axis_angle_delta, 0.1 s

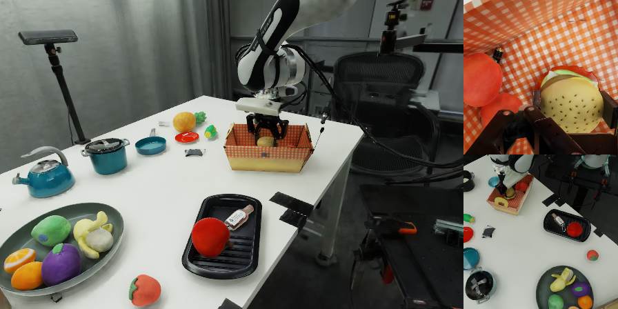R 464 -421 54, -1 0 -100, 92 -40 -1, 63. Camera 461 407 472, 13 -87 -48, -99 -13 -3

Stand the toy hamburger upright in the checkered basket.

position: -0.1 0.2 0.2; rotation: 0.96 0.18 -0.21 0.3; gripper: 2.3
